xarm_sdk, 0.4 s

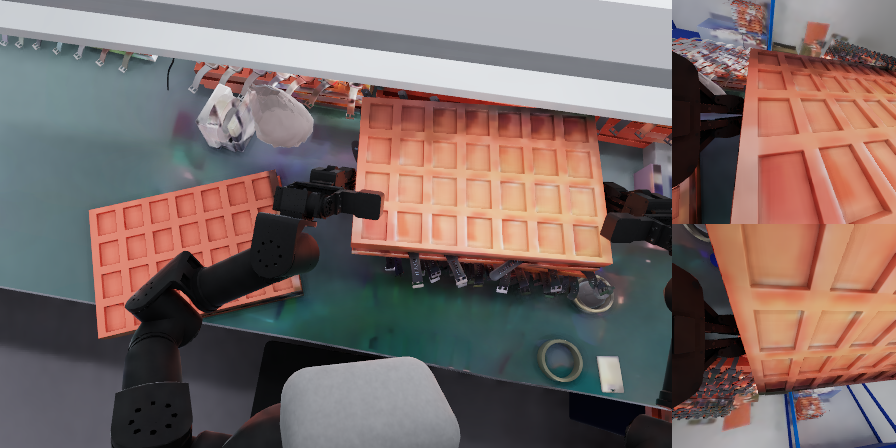R 596 -469 254, 63 28 -73, 75 5 66, 0. L 543 54 245, 56 -32 -77, -82 -6 -57, 0. Camera 166 32 1125, 29 5 -96, 16 -99 0
right.set_servo_cartesian([595.8, -468.6, 253.7, 137.7, -10.5, 102.9])
right.set_gripper_position(0)
left.set_servo_cartesian([543.0, 53.6, 245.1, -143.5, -17.0, -98.2])
left.set_gripper_position(0)

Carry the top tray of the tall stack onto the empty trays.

right.set_servo_cartesian([568.0, -311.5, 257.7, 136.6, -11.9, 111.0])
left.set_servo_cartesian([482.7, 160.2, 252.5, -142.8, -18.0, -97.1])
